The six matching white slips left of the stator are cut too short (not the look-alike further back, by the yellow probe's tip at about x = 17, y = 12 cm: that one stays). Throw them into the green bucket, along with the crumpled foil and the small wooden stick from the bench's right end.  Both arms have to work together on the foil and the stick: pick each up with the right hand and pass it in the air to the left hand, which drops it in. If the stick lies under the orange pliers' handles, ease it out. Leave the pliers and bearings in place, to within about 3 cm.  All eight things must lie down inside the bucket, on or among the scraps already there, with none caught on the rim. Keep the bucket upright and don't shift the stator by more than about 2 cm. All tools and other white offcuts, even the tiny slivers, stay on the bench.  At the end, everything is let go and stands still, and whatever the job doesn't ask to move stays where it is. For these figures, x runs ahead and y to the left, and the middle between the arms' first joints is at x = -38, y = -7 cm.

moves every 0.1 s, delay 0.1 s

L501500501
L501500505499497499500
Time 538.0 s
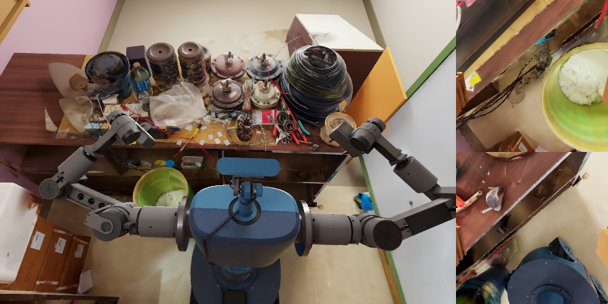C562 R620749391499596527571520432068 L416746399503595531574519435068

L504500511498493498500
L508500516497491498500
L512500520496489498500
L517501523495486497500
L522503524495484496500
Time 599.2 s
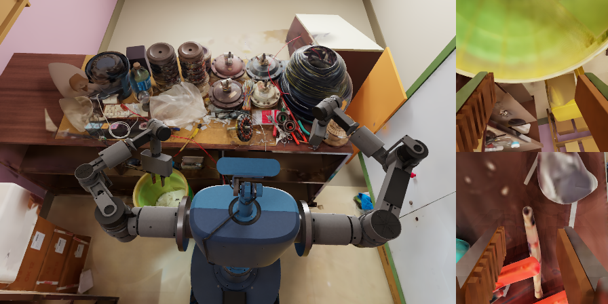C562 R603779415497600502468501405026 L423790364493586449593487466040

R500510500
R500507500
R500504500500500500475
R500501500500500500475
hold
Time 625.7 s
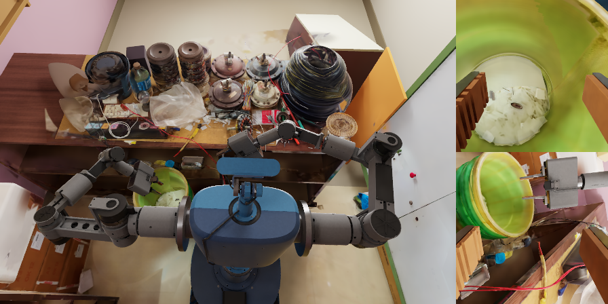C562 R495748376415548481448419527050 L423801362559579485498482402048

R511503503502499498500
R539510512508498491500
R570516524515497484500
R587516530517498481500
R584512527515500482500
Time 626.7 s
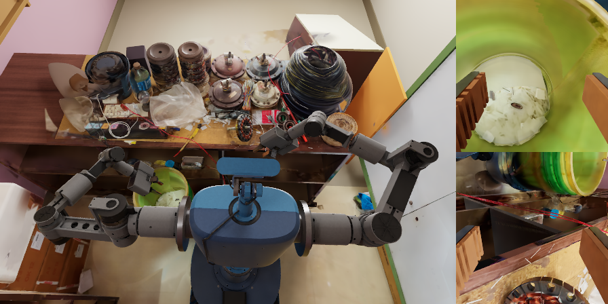C562 R536755387436576494423436505050 L423801362559579485498482402048

hold
hold
hold
hold
hold
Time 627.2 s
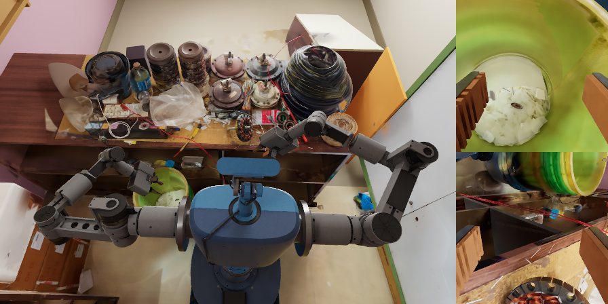C562 R536755387436576494423436505050 L423801362559579485498482402048

hold
hold
hold
hold
hold
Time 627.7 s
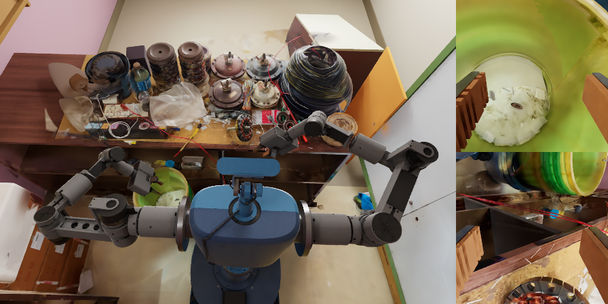C562 R536755387436576494423436505050 L423801362559579485498482402048

hold
hold
hold
hold
hold
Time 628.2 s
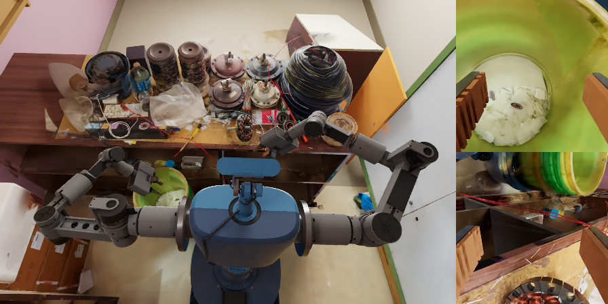C562 R536755387436576494423436505050 L423801362559579485498482402048

done
